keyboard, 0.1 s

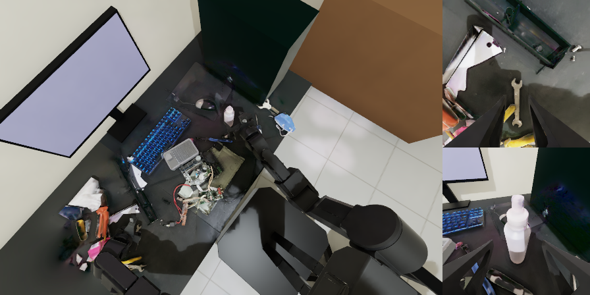R 57 840 343, -54 33 77, 82 0 57, 84. L -383 931 -165, -2 99 17, 94 7 -33, 37. Camera 961, 0 97 24, 100 0 0

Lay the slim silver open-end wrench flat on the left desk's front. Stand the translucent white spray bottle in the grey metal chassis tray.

R> a3 f2 w5 L> f3
